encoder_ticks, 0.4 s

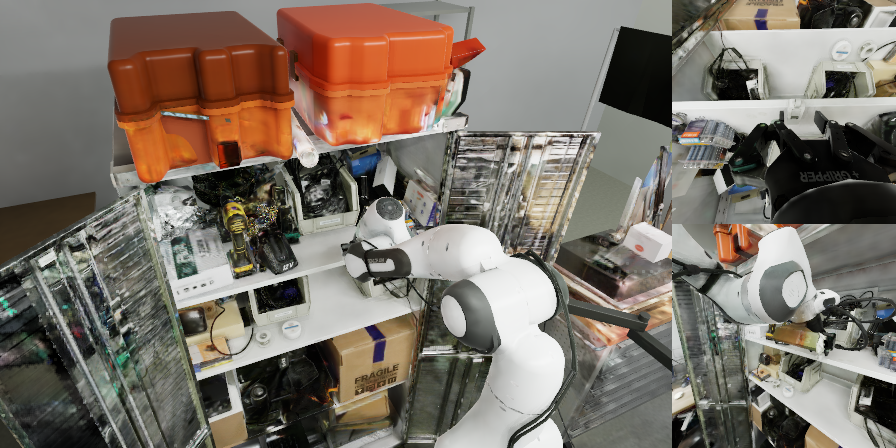R joints -12 0 6 -124 -4 160 4, 673 -68 25, 57 -7 -82, 13 99 0, 56. Camera -259 491 868, 73 -38 -56, -46 -89 0
1909,2047,2122,636,1998,3872,2098,56

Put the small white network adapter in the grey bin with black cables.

1905,2068,2118,634,1994,3913,2095,17
